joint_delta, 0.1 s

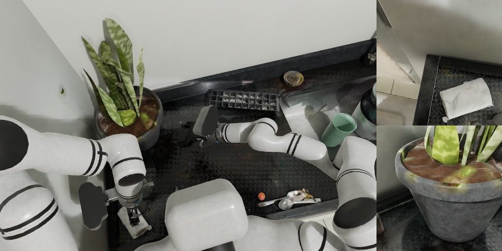R joints 35 100 -125 -83 -118 -30 162, 429 43 137, 43 70 -57, 85 -53 0, 62. L joints -125 -57 15 -126 58 -49 -182, 177 222 211, -5 28 -96, 98 18 0, 45. Camera 1 1 960, 49 1 -87, -18 -98 -11

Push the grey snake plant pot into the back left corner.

done
